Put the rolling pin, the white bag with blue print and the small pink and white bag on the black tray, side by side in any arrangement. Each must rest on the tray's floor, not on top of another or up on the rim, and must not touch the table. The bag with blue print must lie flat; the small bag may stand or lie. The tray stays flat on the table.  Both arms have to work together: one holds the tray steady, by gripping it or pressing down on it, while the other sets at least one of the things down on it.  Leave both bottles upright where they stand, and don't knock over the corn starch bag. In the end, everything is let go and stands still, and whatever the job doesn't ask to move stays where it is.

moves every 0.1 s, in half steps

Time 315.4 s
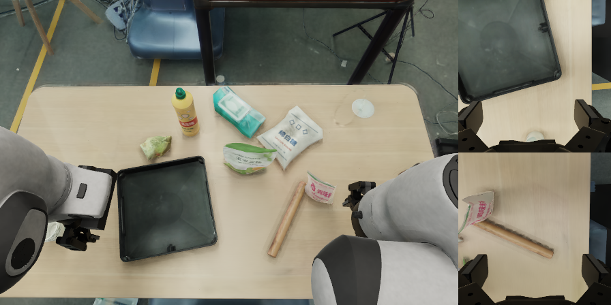C568 R554646269502600504494504400085e544565148 L432650279501600499491499400085e419564162

R492528507500484500500 L491524514498516498500
R485554513498468500500 L484548529496532497500
R485556513498470500500 L482550529496530497500
R481576514496464499500 L478570536495536497500
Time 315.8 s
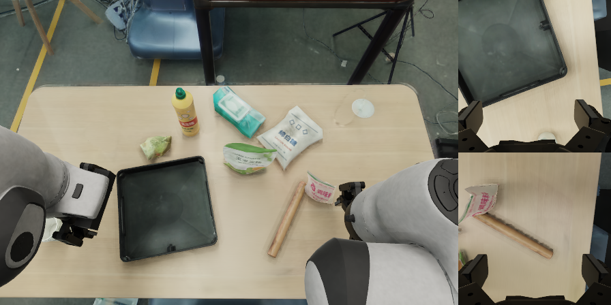C568 R553649270502600505503505400085e545564148 L431652281503600500481500402085e419563164

R482586519494456499500 L475584542492544498500
R486572516494464499500 L480570535494536499500
R486580518494460499500 L478576538492540500500
R485584521494456499500 L474580544492544500500
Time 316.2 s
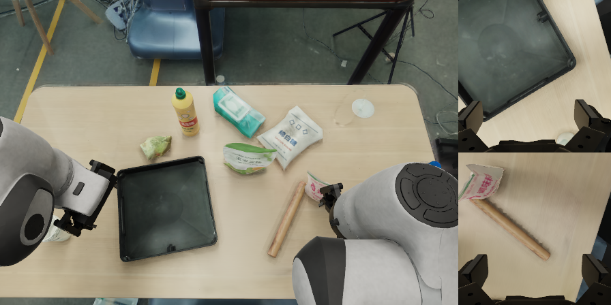C568 R549658272500600504521504402085e547562154 L428661286505600497464499407085e418559174

R492570517495464497500 L480562537494536501500
R490578518495460497500 L476566544494540499500
R488586520495456497500 L473572550494544499500
R490570516496464497500 L477558542496536501500
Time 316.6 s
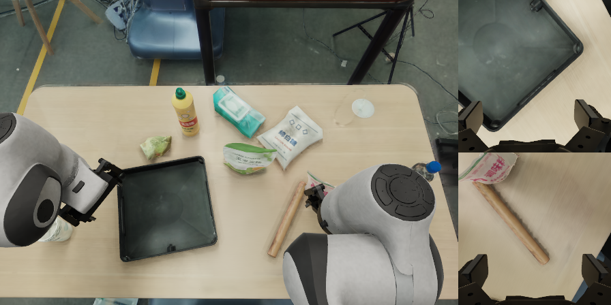C568 R546667275499600504540504408085e549559161 L425670290506600495446499416085e417557184

R488580516495460495500 L474568546494538501500
R488586518495454495500 L473574550492544500500
R491570514495464495500 L479560541494536501500
R488580516495460497500 L478570546494540499500
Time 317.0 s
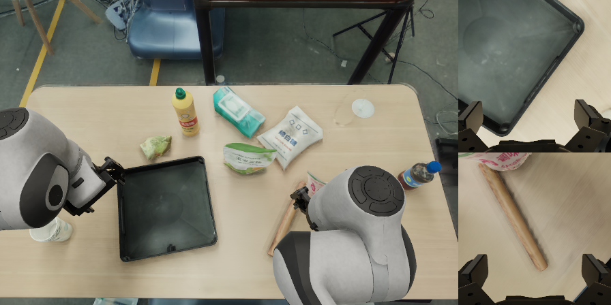C568 R543677277499600503558503418085e550557172 L421679296506600492429498430085e418556198

R488586520495456497500 L477576550494544499500
R490570516496464497500 L483562541495534497500
R488580516495460497500 L482570545493536496500
R486588518495454497500 L481576551493542494500
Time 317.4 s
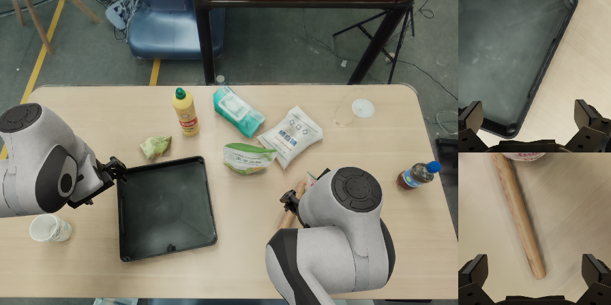C568 R541687280499600502572502431085e550556182 L418687301504599489416497445085e420557209

R490570516496464497500 L487564542495534495500
R488574518495464497500 L485568544495532495500
R488572520495464497500 L485566542495532495500
R487568522496464497500 L485564542495532495500
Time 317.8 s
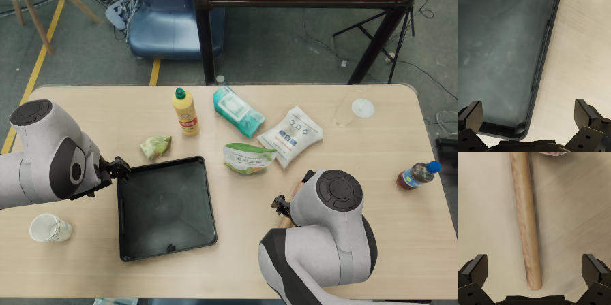C568 R539695281499600502584501445085e548556192 L415694306504599487408498461085e422560220

R492554519496474497500 L487550534495522495500
R495540513496484499500 L488546530495520497500
R500526510496492499500 L488542528496518497500
R500516508 L489538524497516495500
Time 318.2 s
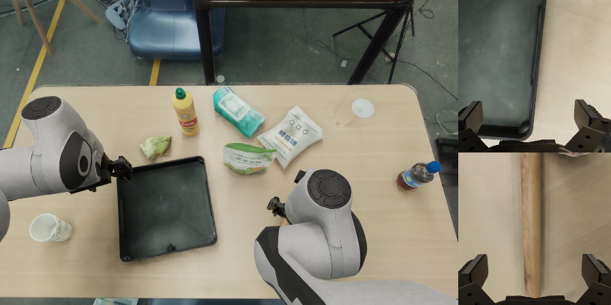C568 R538700282500600501587500452085e547557198 L414699309502599484404498472085e424562227

R500512508 L489536522499514496500
R501512506 L490534520499512496500
R501512504 L490534520499510496500
R499510504 L490534518497510495500
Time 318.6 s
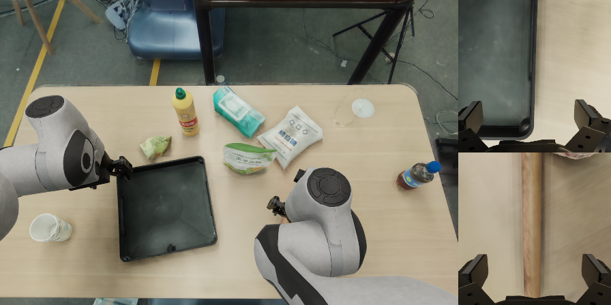C568 R538701283500600500588500453085e547557199 L413702311502599484402498479085e424564231

R499508504 L492534519497510495500
R498504502 L494530517499508496500
L497524514499504496500
L500520510
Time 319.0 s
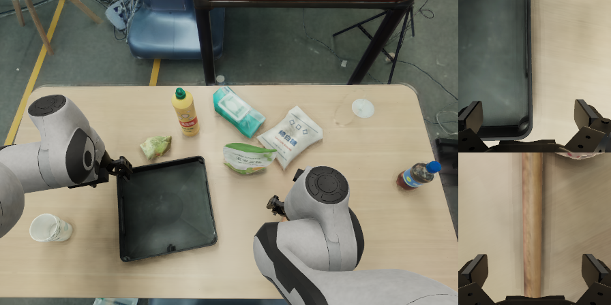C568 R538702283501600499588499453085e546558201 L412704312501599483402498482085e425565233

R500496500 L500516508
R500496498 L500516508
R500496498 L500516508
R500496498 L498514508
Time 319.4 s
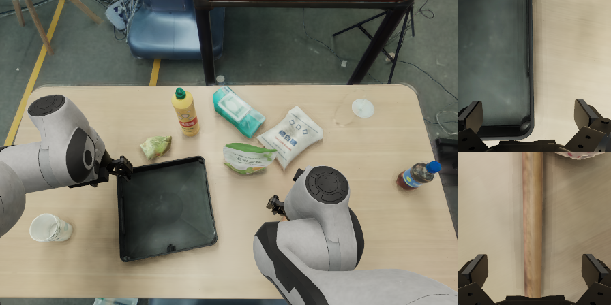C568 R538702283500600499588499453085e546558201 L412705312503598483402500483085e425565234

R500496498 L499512506
R500496498 L499508504
R500496498
R500496498
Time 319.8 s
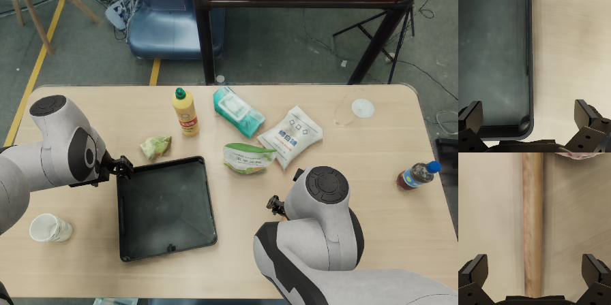C568 R538702283500600499588499453085e546558201 L412707313503598482402500482085e425567236

R500496498 L502496498
R500496498 L500496498
R500496498 L500496498
R500496498 L500496498
L500496498
L500496498
R501500496 L500496498
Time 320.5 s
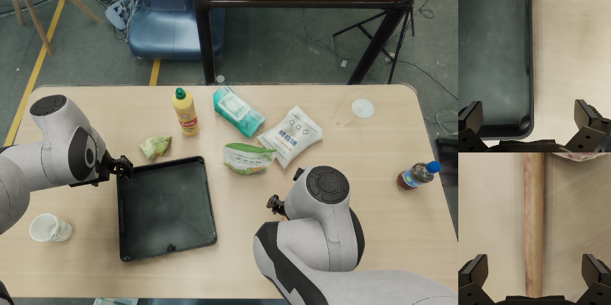C568 R538701284500600500588500453085e546558201 L412707313503598482402500483085e425567236

R501500496 L500496498
R501502494 L500496498
R501502494 L500496498
R498530498500500500492 L500504498500500500486
R495560503500500500492 L498512498500500500486
R494568507500500500492 L498514500500500500487
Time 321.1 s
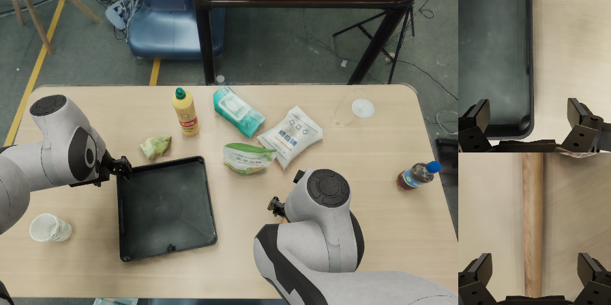C568 R538703283500600501588501453078e546558202 L412707313503598483402500482072e425567237

R494586509498500500491 L496530497500498500485
R490596510498500498491 L495546497500498500486
R490592510498498498483 L493560494500500500473
R487586512498498498491 L493566494498500502485
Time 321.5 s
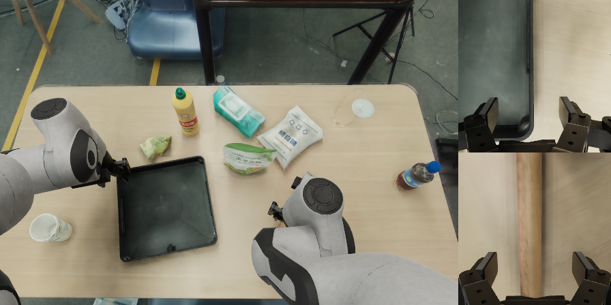C568 R538713282500600501588500452065e544561211 L411710313504599484402501482051e425568238

R489572514498498500492 L495562495498500502487
R490558518 L499554496
R492544521 L500542500
R493536521 L500532500
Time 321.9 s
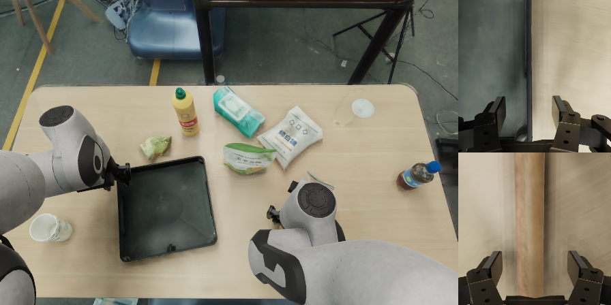C568 R537719281500600500588500453060e542563218 L411716313503598483402500481044e425570242

R495526515 L498524500
R496520509 L498520500
R496518509500500500460 L498518500500500500460
R494518509500500500460 L498518500500502500460
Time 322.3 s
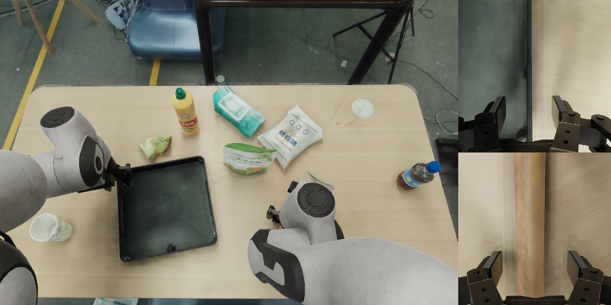C568 R537720282500600500588500453052e542564219 L411717313503599483402500481036e425571243

R494518509500500500460 L498518500500502500460
R494518509500500500460 L498518498498500500471
R494518509500500500471 L498518498498500500486
R494518509500500500476 L498516498498500502494
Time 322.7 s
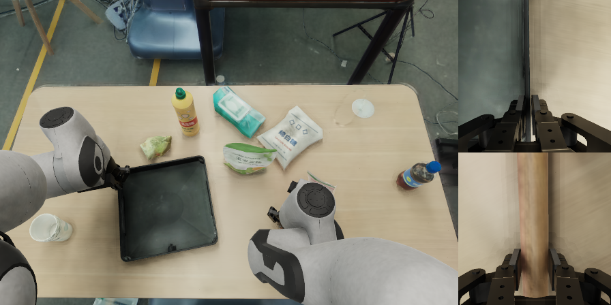C568 R537720282500600500588500453025e542564219 L411717313504599483402501482006e425571243

R496518509500500500476 L498516498498500502494
R496518507500500500476 L498516498498500502494
R496518507 L498516498
R498518508 L498516498
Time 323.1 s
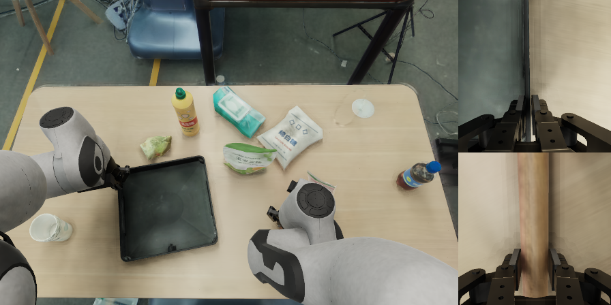C568 R537720282500600501588501453025e542564219 L411717313504599483402501482006e425571243

R499518506 L498516498
R499518506 L498516498
R485514501 L498516498
R474510499 L498516498
R453496492 L498516498
R433482486 L498516498
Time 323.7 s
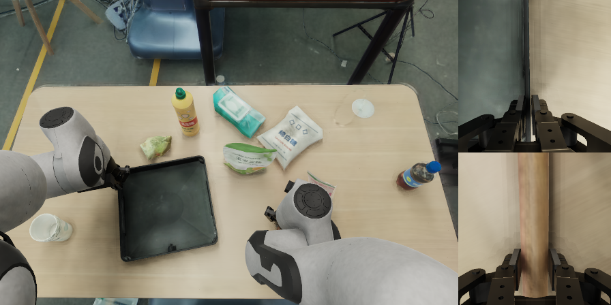C568 R534720282499600501589501454025e541564219 L411717313504599483402501482006e425571243

R426456482 L498516498
R426432480 L498516498
R439416481 L498516498
R438410483500512498490 L498516498
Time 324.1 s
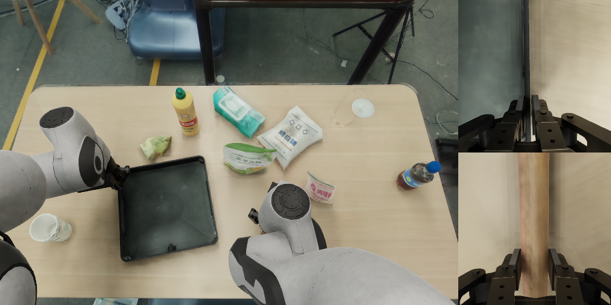C568 R523715280499600499588501453025e539562214 L411717313504599483402501482006e425571243

R433414480500522498490 L498516498
R433428478501526496490 L498516498
R425442478501530496490 L498516498
R422450483501534496490 L498516498
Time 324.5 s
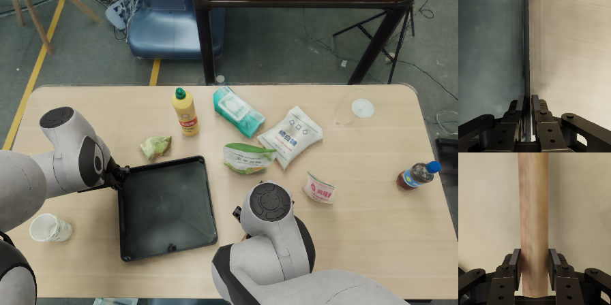C568 R511707278498600500581501441025e539559205 L411717313504599483402501482006e425571243

R425458488499532496490 L498516498
R422462494499534496490 L498516498
R418466499499536496490 L498516498
R422472502501534496490 L498516498
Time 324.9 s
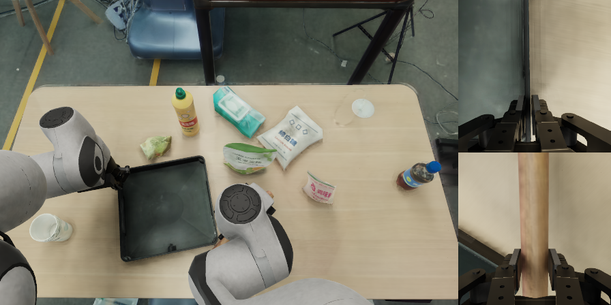C568 R498703276498600500569501428025e537559204 L411717313504599483402501482006e425571243

R419480505499534494490 L498516498
R416488509499534494490 L498516498
R420496512499532494490 L498516498
R417502517499532494490 L498516498
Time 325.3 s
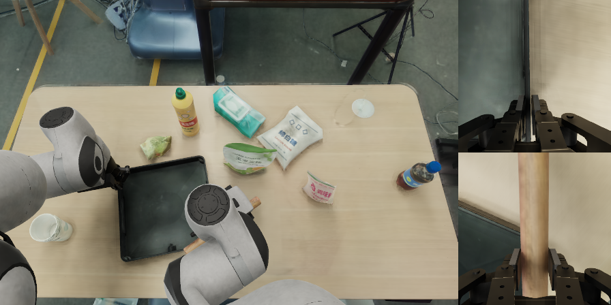C568 R485701276497600500556502417025e534560205 L411717313504599483402501482006e425571243

R414508519499532494490 L498516498
R420508520497530493490 L498516498
R416510521499532494490 L498516498
R415510523499532494490 L498516498
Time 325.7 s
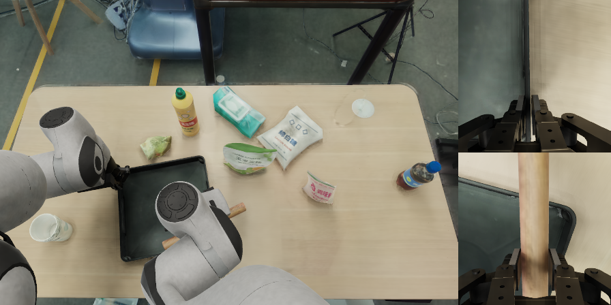C568 R474702277497600500543501410025e530562210 L411717313504599483402501482006e425571243

R419508524500532492490 L498516498
R417512523500528492490 L498516498
R417512525500526492490 L498516498
R421514526502522492490 L498516498
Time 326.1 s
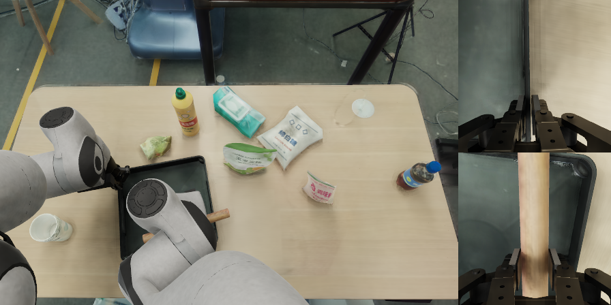C568 R459705279497600499528500404025e523567216 L411717313504599483402501482006e425571243

R444510525502516492490 L498516498
R454508525502512492490 L498516498
R464504523504508493490 L498516498
R468500524504506493490 L498516498
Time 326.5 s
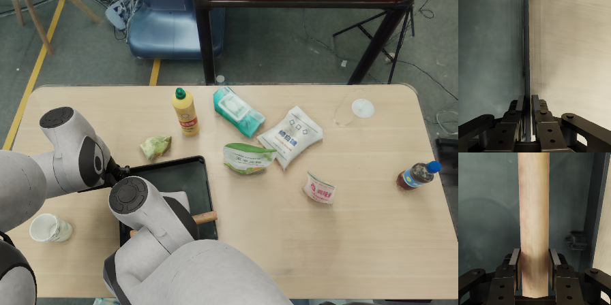C568 R451708281496600498522499402025e518570220 L411717313504599483402501482006e425571243

R471498520504506493490 L498516498
R475496519504504493490 L498516498
R480496518504504491490 L498516498
R484496517504504491490 L498516498
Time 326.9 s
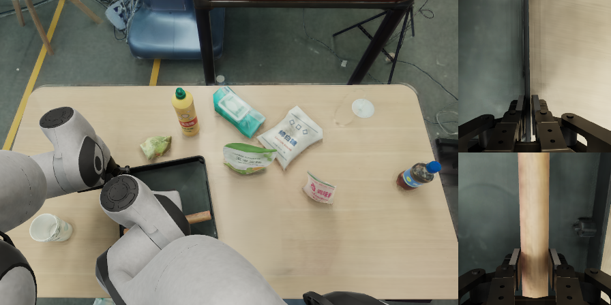C568 R446709281496600498520499402025e516572222 L411717313504599483402501482006e425571243

R486494518504504491490 L498516498
R486494518506502493490 L498516498
R490494518506502493490 L498516498
R497492516506502491490 L498516498
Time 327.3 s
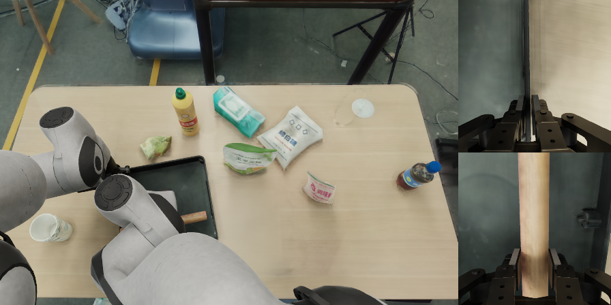C568 R444710282496600498519498402025e514574223 L411717313504599483402501482006e425571243

R501490516506502491490 L498516498
R503490515506502491490 L498516498
R505488515504500491490 L498516498
R507488514504500491490 L498516498
